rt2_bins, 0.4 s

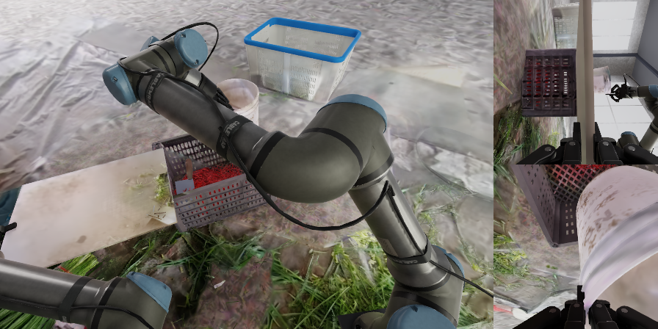R 653 -11 479, 9 -61 -79, 100 5 8, 5. L 460 774 266, 42 -91 0, 0 0 100, 14. Camera 15 7 966, 64 -5 -76, -13 -99 -4

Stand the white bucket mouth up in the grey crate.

0 128 128 77 137 121 130 255 128 128 128 128 128 128 254
